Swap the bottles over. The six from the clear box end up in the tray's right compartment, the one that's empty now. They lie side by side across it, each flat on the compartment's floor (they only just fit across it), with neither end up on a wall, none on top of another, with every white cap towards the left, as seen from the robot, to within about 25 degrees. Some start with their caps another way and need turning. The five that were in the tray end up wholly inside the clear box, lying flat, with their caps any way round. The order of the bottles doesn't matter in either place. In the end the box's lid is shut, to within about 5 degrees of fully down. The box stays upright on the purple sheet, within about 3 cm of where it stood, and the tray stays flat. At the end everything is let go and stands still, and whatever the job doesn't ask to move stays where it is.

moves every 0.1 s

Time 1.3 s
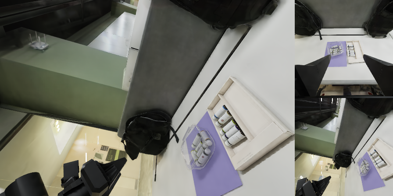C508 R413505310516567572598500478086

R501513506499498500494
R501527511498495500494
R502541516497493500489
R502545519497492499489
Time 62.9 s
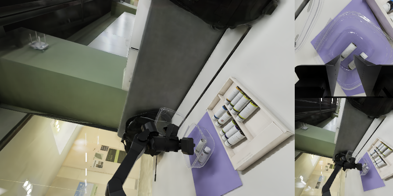C508 R401580365497597525563521425033

R500496492496549515500
R499496494497541512500
R500498494497534509500
R500499496499519505500
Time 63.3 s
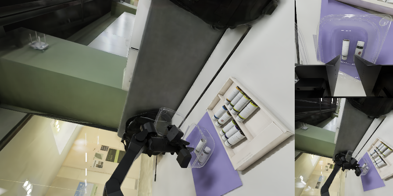C508 R401579361497597523512523403033

R500500498499509502500
hold
hold
hold
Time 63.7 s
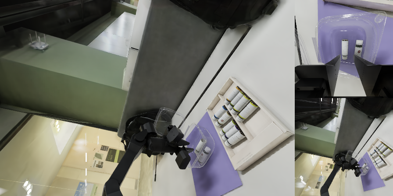C508 R401579361498597522507522403033

hold
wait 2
R497503501501501501500
R493505503
R495511503
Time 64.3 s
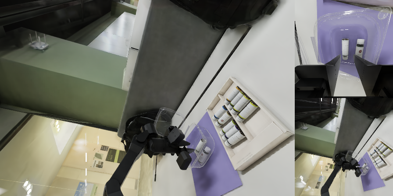C508 R400581362498597523507523403033

R498515504
R499520504
R500523505
R500521505
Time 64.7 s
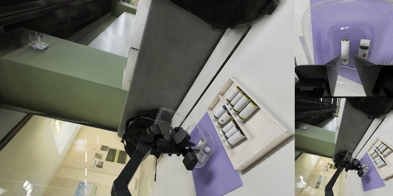C508 R399589363497597523507523403033

R500517503
R500510502
R500507501
R500503501
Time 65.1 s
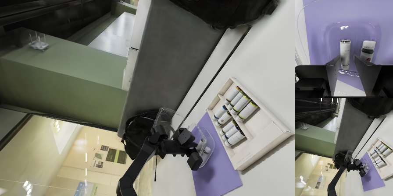C508 R399593364497597523507523403033

R500502500
R500500500500501500494
R500501500500501500494
R500501500500501500489
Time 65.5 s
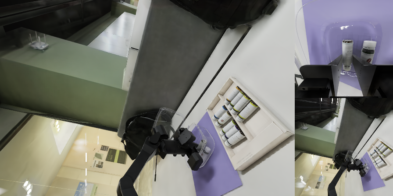C508 R399593364497597523506523403024

R499500500500500500489
R499501500500500500494
R501500500500500500489
R500500499500500500494
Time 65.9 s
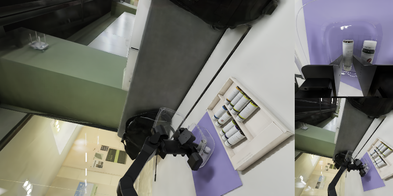C508 R399593364498597523506523403020

R500500500500500500494
R500501500500500500494
R500500500500500500504
hold
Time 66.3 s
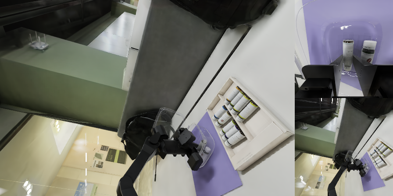C508 R399593364498597523506523403020

R501496499
R500491498
R500483497
R500478497
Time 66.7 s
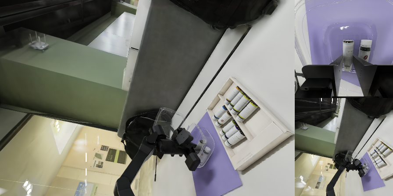C508 R399590363498597522506523403020

R500471495
R500467494
R516469490501501499500
R531474486501503499500
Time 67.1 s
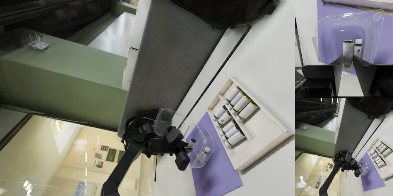C508 R403578360498597523505523403020

R547483481501505499500
R554489479501505499500
R560497479501505500500
R564501479501506500500
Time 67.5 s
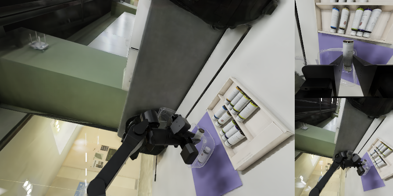C508 R425574351501597524497524403020

R564509478501506501500
R565512478501506500500
R562516480501505500500
R559517481500505500500
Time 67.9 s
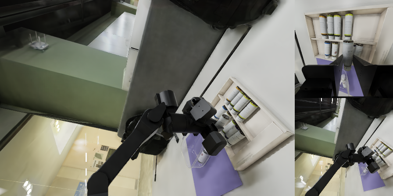C508 R447579342502597525490525404020

R549517484500504500500
R541513487501504499500
R523507494
R511503498
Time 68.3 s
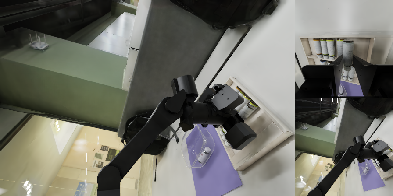C508 R463585336504597525485525404020

R502500500
hold
hold
R500498501
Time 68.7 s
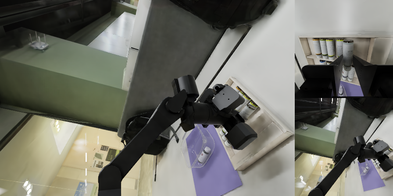C508 R463585336503597525485525404020

R500498501
hold
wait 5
R500506500
R499511501
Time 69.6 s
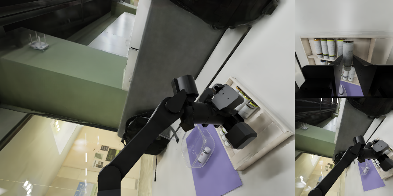C508 R463586336504597526485526405020

R499514500
R499513500
R499507500
R500503499
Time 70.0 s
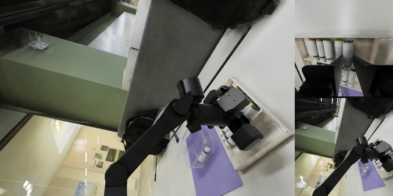C508 R463589336504597526485526404020

hold
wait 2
R499507501
R500514501
R500512500499500500514
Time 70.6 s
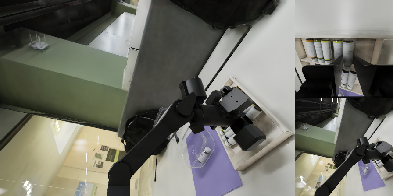C508 R463592336504597526486526404021

R499505499499500500509
R500500500500500500505
R500500500500500500495
hold
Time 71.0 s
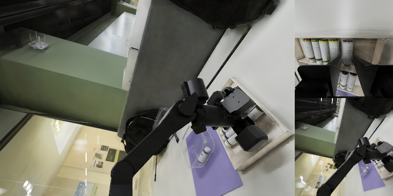C508 R463593336503597525486526404027

hold
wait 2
R500497499
R500493499
R500487499
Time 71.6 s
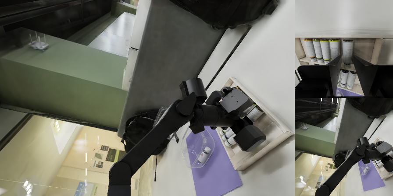C508 R463591336503597525486525404027

R499482500
R484479503498488497494
R468478506497476494494
R452479511496464491489
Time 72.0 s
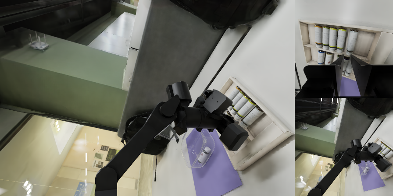C508 R455583339503597524508523403018

R446481514495458489500
R441483515494453488490
R438484516494451489500
R437488516495451490493
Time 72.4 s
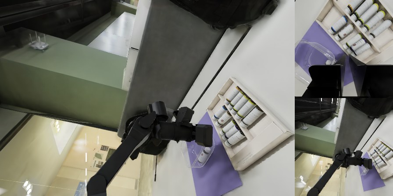C508 R430575347502598518568512428006

R438491516495451491495
R439499513495453492495
R443502511496455494500
R454508508497463496500
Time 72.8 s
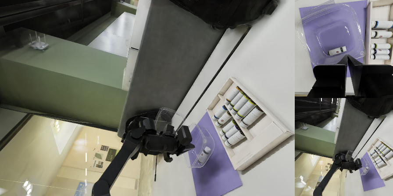C508 R406575354500599514598502483000

R463511506498470497500
R479509503499483498504
R490504501500492499500
R498500500
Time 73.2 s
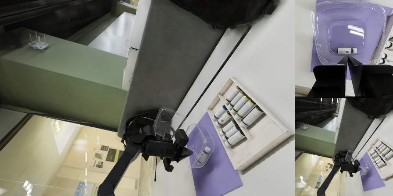C508 R398578355499599512600500505000

hold
hold
hold
hold
R499512498497499500500
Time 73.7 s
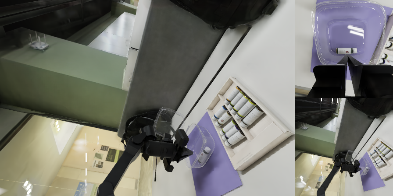C508 R398578355499599512600500505000

R498523497494499500500
R499526497494500500500
R499523499496500500500
R501515500
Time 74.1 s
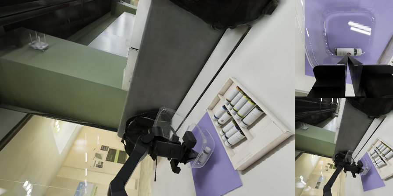C508 R397587354499600506600501506000

R500509500
R500504502
R500501504
R499500509503500500500
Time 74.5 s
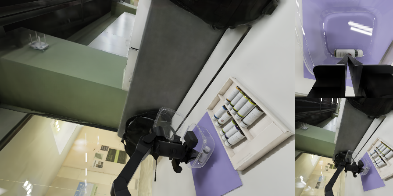C508 R397588355499600506600501506000

R498500513506500500500
R498501516507500500500
R499500517507500501500
R499497510504500501500
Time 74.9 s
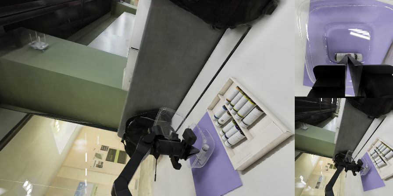C508 R397588361499599515600501506000

R499492504503500500500
R501495489496500499500
R503497478491500499500
R502503479491500500500
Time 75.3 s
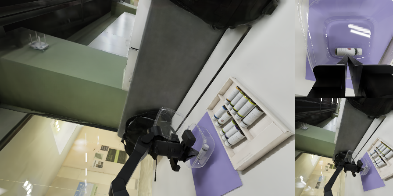C508 R397586357499599510600501506000

R501508484493500500500
R501509494
R501509498
R500506502
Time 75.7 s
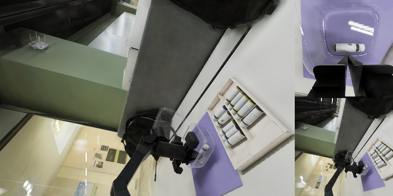C508 R397590354498600505600501505000

R499502504
R500499509503500500500
R499499513506500500500
R499500514506500500500
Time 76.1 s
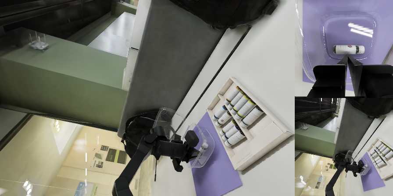C508 R397590358499600510600501506000

R498499514506500500500
R499498510504500501500
R500499504
R500497501
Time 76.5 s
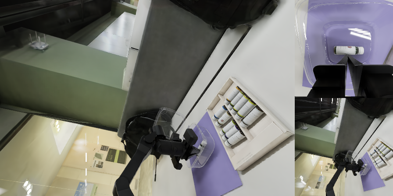C508 R397589361498599514600501506000

R500494500
R500489500
R500486500
R500487501502486497532
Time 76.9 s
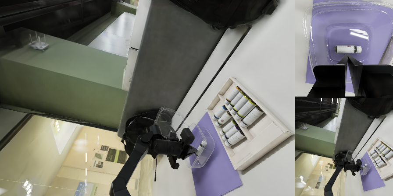C508 R397585361498599515600500508004

R500490501503472494532
R500492501503459491523
R500493502503454490500
R499493502503450488500
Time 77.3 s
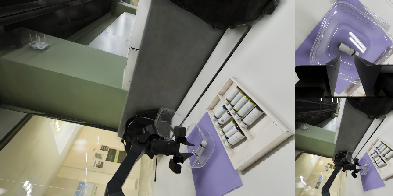C508 R395582360499598518580490560032

R500494502502448487500
R500496503502449487500
R500495503502451488500
R501497502501458490500
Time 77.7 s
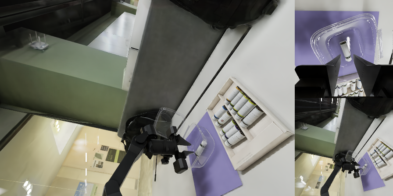C508 R394580360499598520520480596032

R501496503501466491500
R501498502501481495500
R500500501500491498500
hold
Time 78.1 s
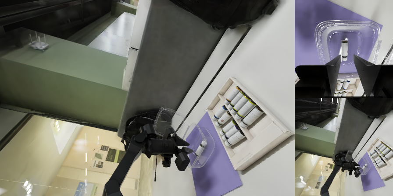C508 R395579360499598521495479598032

hold
hold
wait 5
R500509501
R501518503
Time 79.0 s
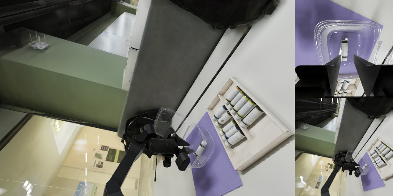C508 R395581360499598521495479598032

R501525503
R500525504
R500520504
R500517503
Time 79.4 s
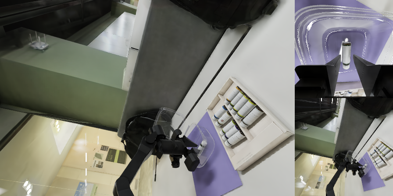C508 R395590361499598520495480598032

R500510503
R500506501
R500503500
hold
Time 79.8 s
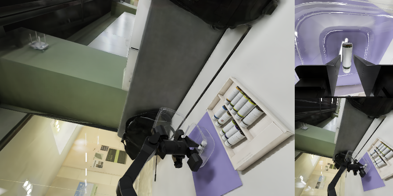C508 R395593361499598521495479598032

R500500500500500499494
R500500500500500499494
R500500500500500500489
R500500500500500500489
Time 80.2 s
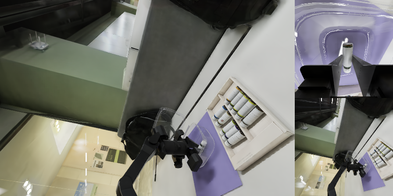C508 R395593362499598521495479598022

R500500500500500499494
R500500500500500500489
R500500500500500500494
R500496499500500500494
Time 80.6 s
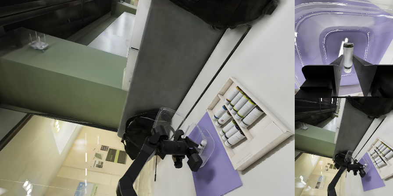C508 R395593361499598521495479598020

R500491499500500500494
R500484498500500500504
R499478497
R501471496
